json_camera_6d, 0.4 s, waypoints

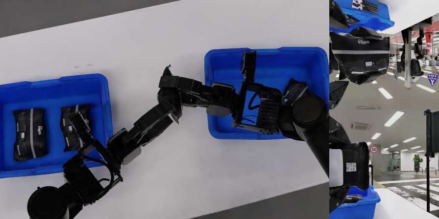R -8 -49 914, -98 -21 6, 0 28 96, 69. L 18 0 900, 77 -60 20, 1 -30 -95, 91. Camera 1060, 0 -28 -96
{"right": {"position": [-0.008, -0.049, 0.914], "rotation": [0.220, -0.937, 0.271, -0.001, 0.277, 0.961], "gripper": 0.069}, "left": {"position": [0.018, 0.000, 0.900], "rotation": [-0.637, -0.737, 0.225, 0.014, -0.303, -0.953], "gripper": 0.091}}

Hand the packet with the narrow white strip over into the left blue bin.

{"right": {"position": [-0.008, -0.049, 0.914], "rotation": [0.220, -0.937, 0.271, 0.000, 0.277, 0.961], "gripper": 0.062}, "left": {"position": [0.027, -0.009, 0.904], "rotation": [-0.639, -0.736, 0.222, 0.018, -0.303, -0.953], "gripper": 0.092}}
